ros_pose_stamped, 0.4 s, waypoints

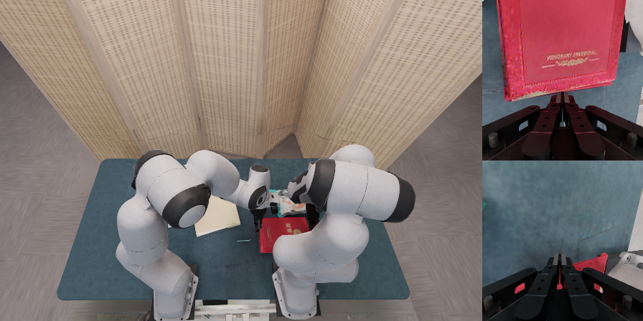R 195 -354 76, -50 -3 -86, -86 -10 50, 1. L 198 -106 72, -41 0 -91, -91 2 41, 1. Camera -170 -10 1159, 57 -2 -82, -3 -100 1
right_pose: {position: {x: 0.1954, y: -0.3540, z: 0.0760}, orientation: {x: 0.718, y: -0.646, z: -0.183, w: 0.185}}
right_gripper: {position: 0.0013}
left_pose: {position: {x: 0.1982, y: -0.1056, z: 0.0721}, orientation: {x: 0.686, y: -0.697, z: -0.146, w: 0.152}}
left_gripper: {position: 0.0010}

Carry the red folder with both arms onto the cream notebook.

right_pose: {position: {x: 0.2148, y: -0.2930, z: 0.0865}, orientation: {x: 0.715, y: -0.649, z: -0.188, w: 0.181}}
right_gripper: {position: 0.0000}
left_pose: {position: {x: 0.2163, y: -0.0639, z: 0.0865}, orientation: {x: 0.687, y: -0.695, z: -0.139, w: 0.159}}
left_gripper: {position: 0.0000}
